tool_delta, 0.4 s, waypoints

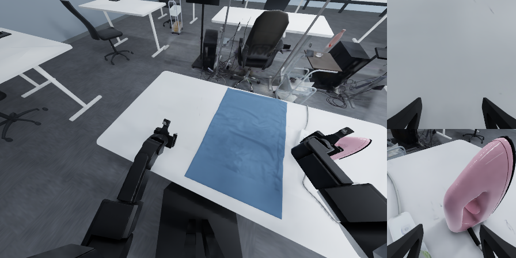R 631 488 209, 88 38 29, 35 -10 -93, 62. L -132 523 287, 22 62 75, 92 11 -37, 64. Base. Camera 590, -1 86 51, 100 1 0

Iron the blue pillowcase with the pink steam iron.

R501492526490501502497 L501501500500500500499 B500500500
